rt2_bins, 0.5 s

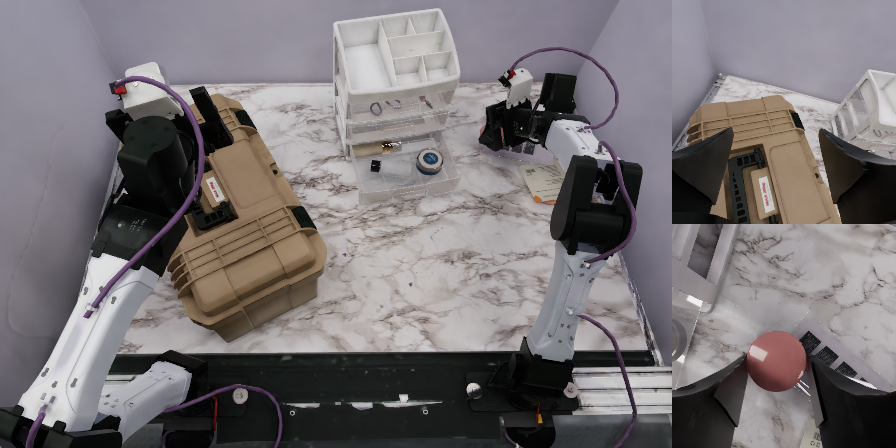R 565 -336 64, 68 38 -62, 46 -89 -4, 56. L 343 264 384, 98 16 -8, 17 -97 18, 87. Camera -165 41 952, 49 -1 -87, -2 -100 0

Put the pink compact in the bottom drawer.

0 128 125 129 128 127 127 210 128 128 128 128 128 128 0
